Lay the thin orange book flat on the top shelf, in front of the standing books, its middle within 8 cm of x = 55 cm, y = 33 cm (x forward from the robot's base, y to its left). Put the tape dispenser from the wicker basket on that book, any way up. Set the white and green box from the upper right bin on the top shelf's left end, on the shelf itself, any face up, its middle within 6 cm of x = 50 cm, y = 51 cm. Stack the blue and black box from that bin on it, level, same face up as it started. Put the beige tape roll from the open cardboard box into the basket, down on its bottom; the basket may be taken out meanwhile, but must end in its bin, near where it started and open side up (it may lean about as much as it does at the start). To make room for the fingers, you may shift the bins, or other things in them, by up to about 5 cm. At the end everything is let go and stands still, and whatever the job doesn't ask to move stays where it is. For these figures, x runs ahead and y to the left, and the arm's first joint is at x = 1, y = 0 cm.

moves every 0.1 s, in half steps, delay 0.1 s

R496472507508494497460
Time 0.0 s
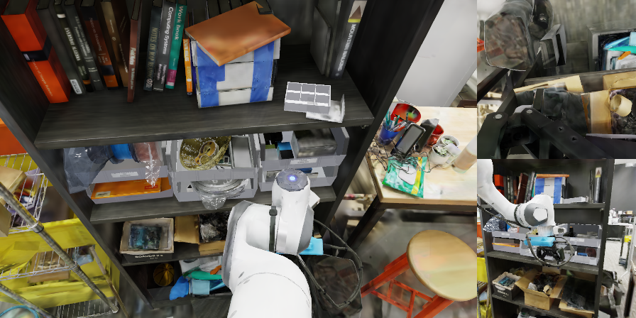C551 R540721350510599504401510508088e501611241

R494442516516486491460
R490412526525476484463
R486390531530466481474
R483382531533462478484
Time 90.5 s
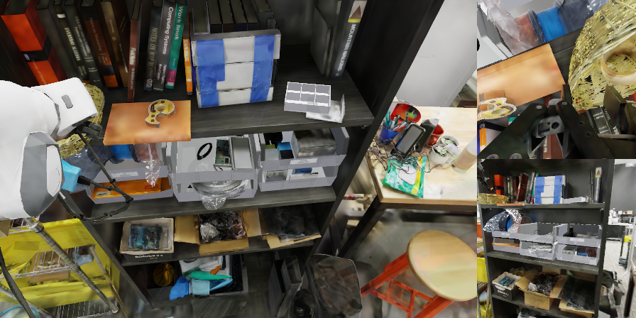C551 R417618370487572568407467517040e450636227

R513506479493518517500
R511506478493518517500
R507508483492514512500
R505510486493510507500
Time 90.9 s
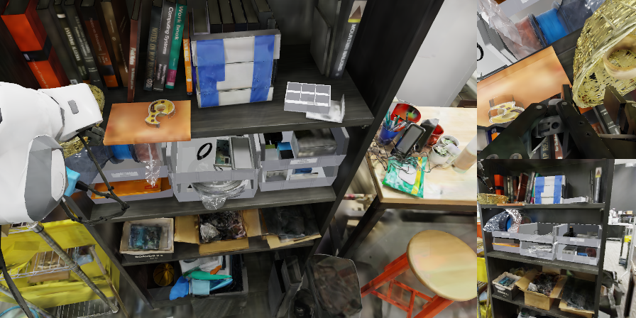C551 R419617369486572568411461522040e450636226

R502510491493508505500
R501512493493506505500
R501512493493506505500
R501510493493506505500
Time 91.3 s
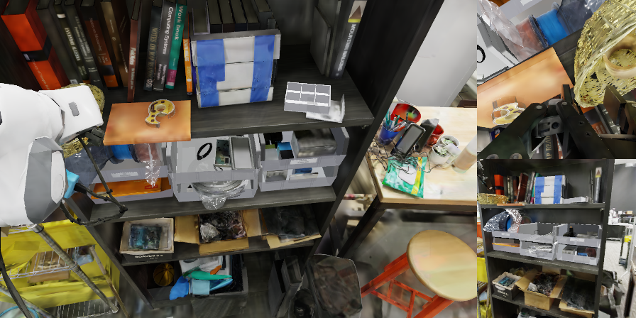C551 R419617368486572568411460524040e450636225

R501508496495506503500
R501504496
hold
hold
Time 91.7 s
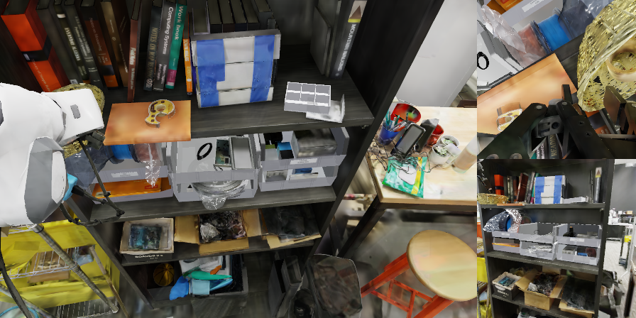C551 R419618367486574566413459527040e450636225

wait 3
R508512518499494499500
R513526536496488502500
R511534548497482500493
R502536558500478500493
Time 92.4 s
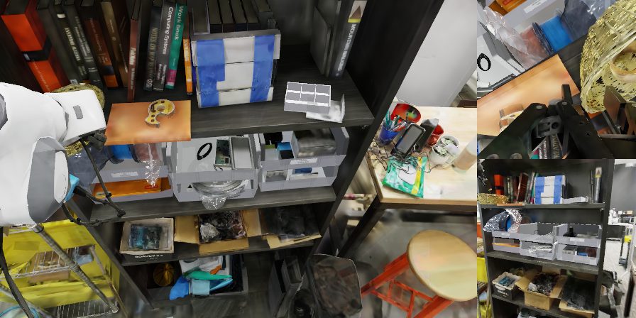C551 R421620368486574565413459527039e450636225

R489532557503478500495
R482528551504482501500
R479524545506486500500
R477524544506490500500
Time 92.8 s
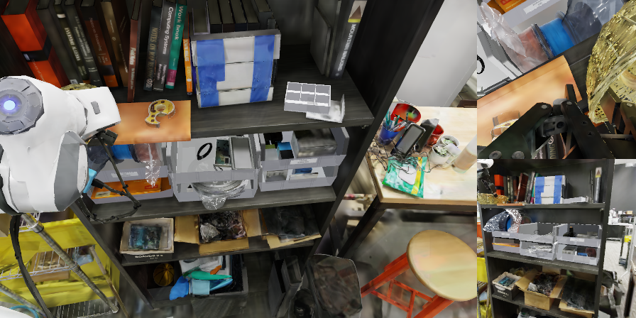C551 R421624373482575563411460523032e452634228

R481516537507492498467
R489510530506492500467
R493504526506494500470
R496500523506494500481
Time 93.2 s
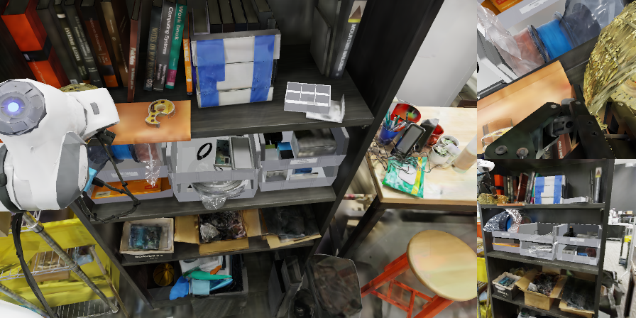C551 R419627375481575563411460521019e451633229

R496500523506494500491
R497502521506494500494
R498502520504494501495
R498504514503496500495
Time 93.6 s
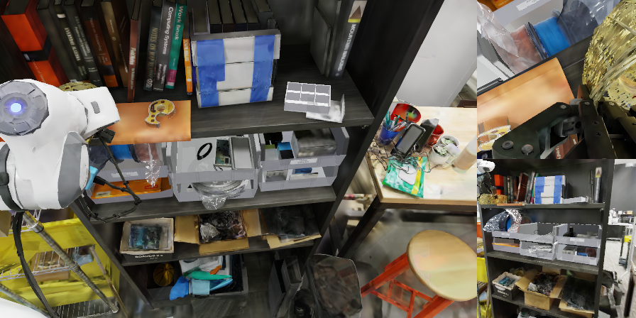C551 R418627376480574564411460520006e451633229

R499504507
hold
hold
hold
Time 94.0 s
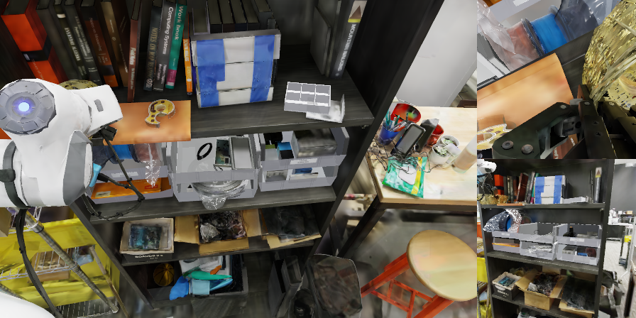C551 R418627378479573565411459518005e451633230

R497484495
R495466490503498500495
R501456487500500500495
R507448483
R510454482
R510464485
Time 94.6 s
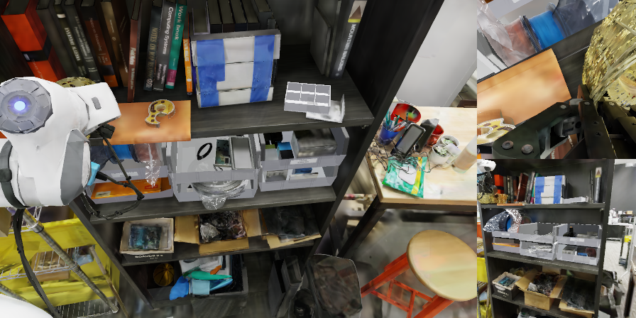C551 R418624378479572566410459516005e451633230

R508474488
R505478488
R505480488
R505478488
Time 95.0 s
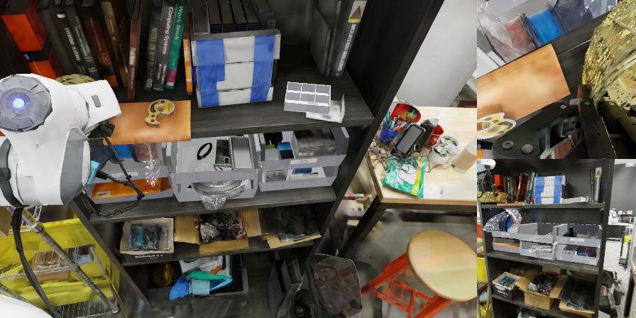C551 R419623378479572566410459516005e452632230

R504480490
R502486494
R501494499
hold
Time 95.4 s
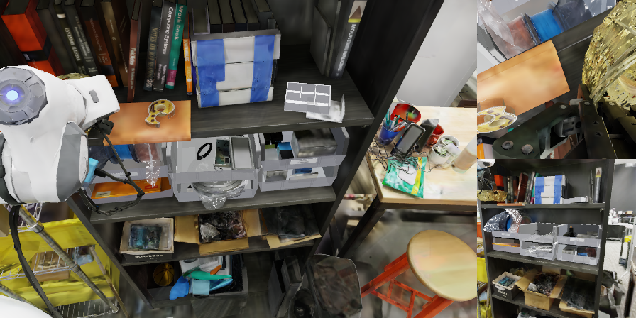C551 R419620376479573565410460516005e453632231

hold
hold
hold
hold
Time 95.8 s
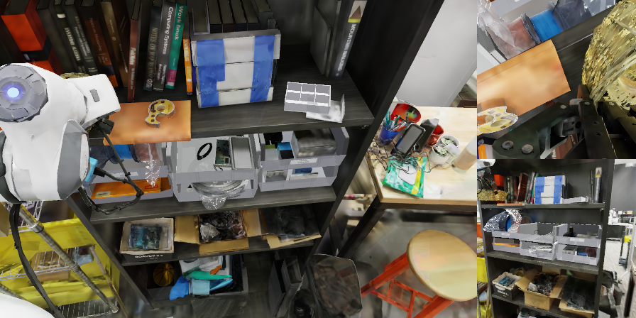C551 R420620376479573564411459517005e453631231

hold
hold
R516512476500506497495
R534520456501510496495
R541522445501512496495
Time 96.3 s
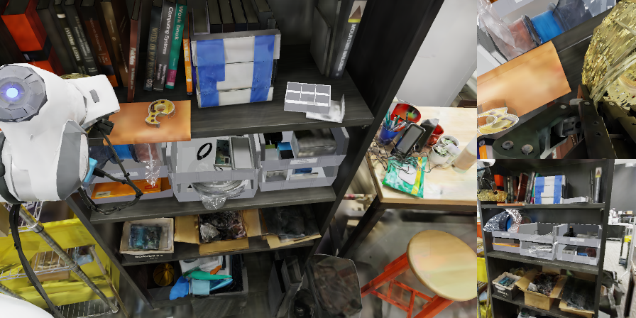C551 R420621376480574564411459518005e453632230

R550520426503514497495
R556516413504514498495
R562512403504514501495
R553510419504512501495
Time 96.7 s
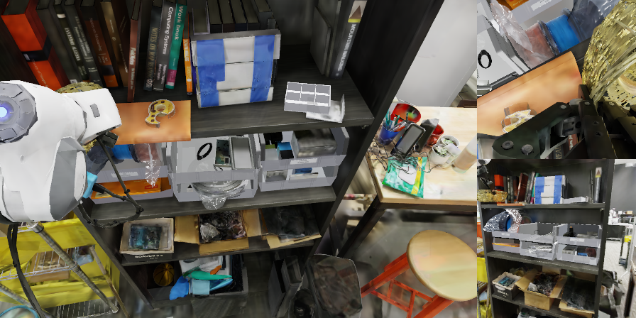C551 R425622368485575565411461524005e452636224

R555514420504512501495
R559518419504512501495
R566522414506512502495
R555520426504510504495
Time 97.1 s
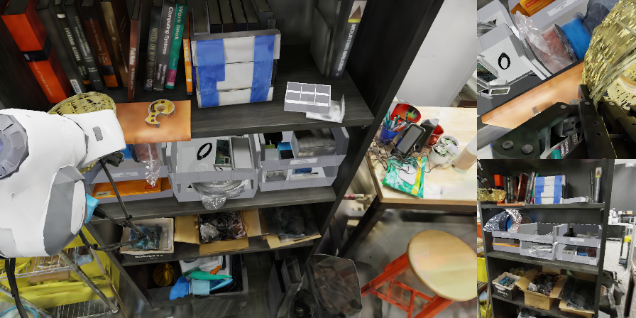C551 R432622358489574566413461529005e451642215

R558528426503510503495e517554427
R564538425503512503495e517558427
R569544422501512501495
R559540434503510503495
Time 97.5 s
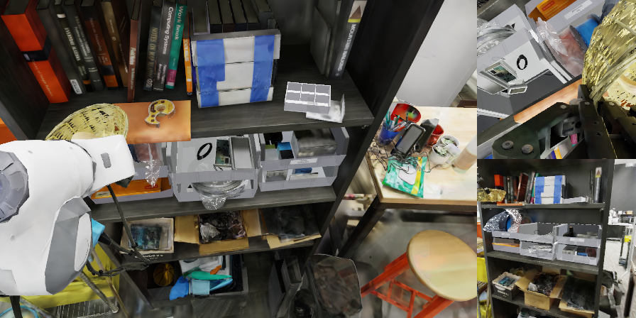C551 R439624348493573567414461534005e452648207

R559548437501510501495
R563558441501510501495
R569568441500512500495
R560558451501510501495
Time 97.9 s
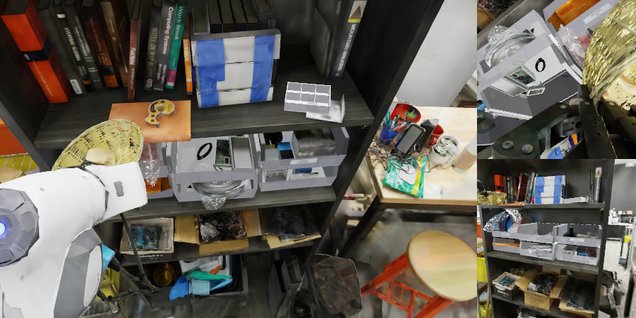C551 R445629341497574567416462539005e453654202

R561564455500510500495
R564570461499510501495e528550450
R572580465497512500495e534548450
R559568470499508501495
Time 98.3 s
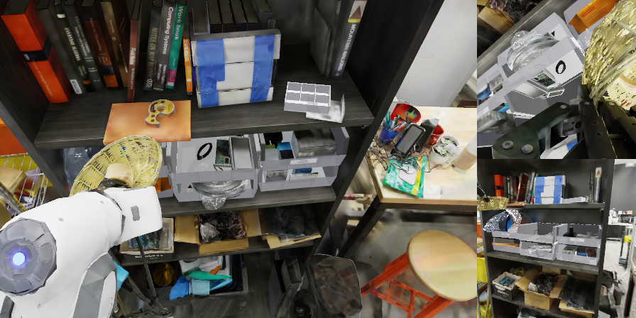C551 R453637336503575566418464545005e453661197

R559566485499508501495
R562566499500508500495
R573572511500510497495e528514474
R560560514501508499495e532506473
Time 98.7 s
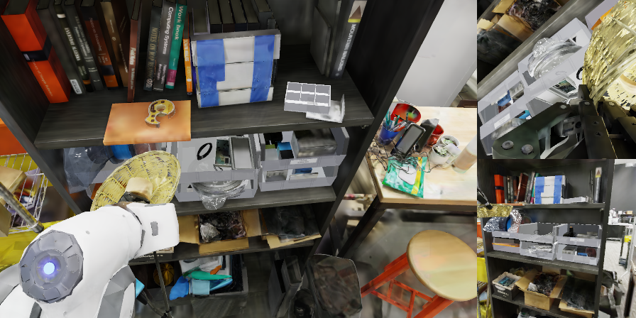C551 R463647334509578562422467553005e455665194

R559560523503506497495
R557560532503504500495
R563564543503506497495
R550552537e522478493
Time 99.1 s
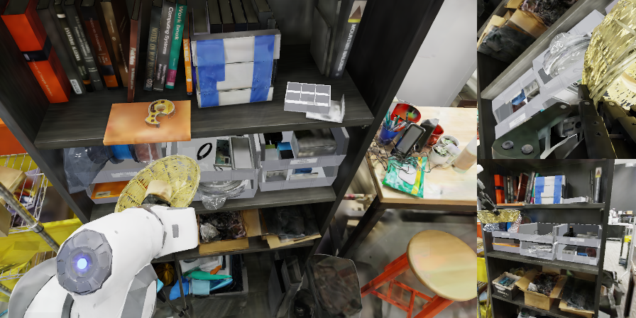C551 R472655337514578561424469557005e455665193

R552548547503504497495e519466503
R553542558503502497495
R556546569504504498495
R546538554
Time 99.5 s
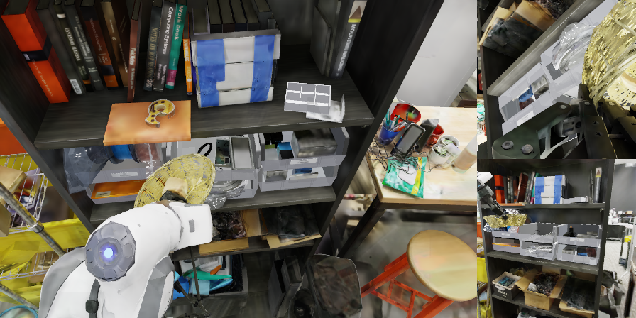C551 R478659342518577561426470560005e455663194

R546536562505502497495
R547532571507502495495
R550532582510502495495
R541530566505502497495
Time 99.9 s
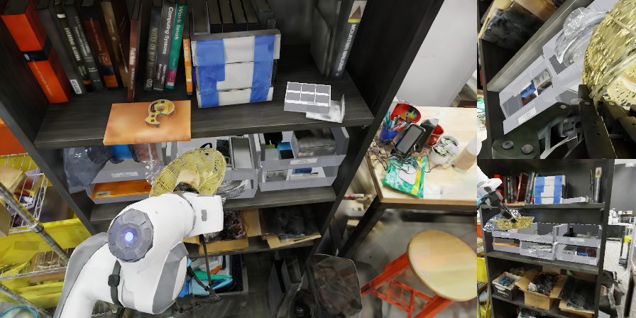C551 R485664352522575562427470562005e454656199

R537528573510500498495
R533526580513500498495
R531524592517500496495
R528524573511500497495
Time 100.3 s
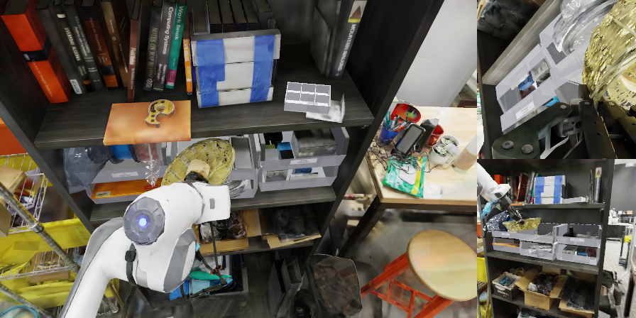C551 R489667362525572565429468563005e452649206

R527522578514500496495
R522516584520500496495
R516510581521498497495
R514510587522498496495e504446571
